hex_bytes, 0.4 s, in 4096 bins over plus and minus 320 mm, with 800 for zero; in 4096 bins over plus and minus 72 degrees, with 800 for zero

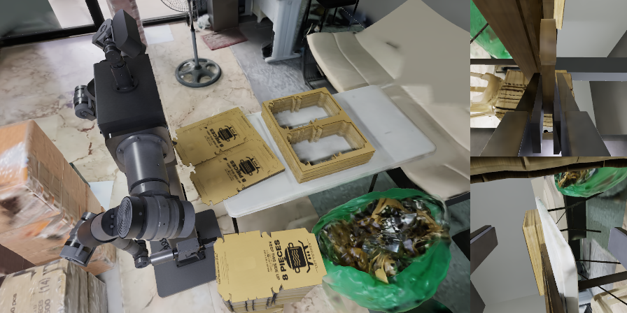R -94 1228 454, 93 16 34, -20 98 9, 80. L -324 1203 985, 93 1 -37, 1 -100 0, 4. Camera 1238, 0 80 60, 100 0 0

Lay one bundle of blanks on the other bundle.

8008008008008008000007639BF8C3800800800FFF
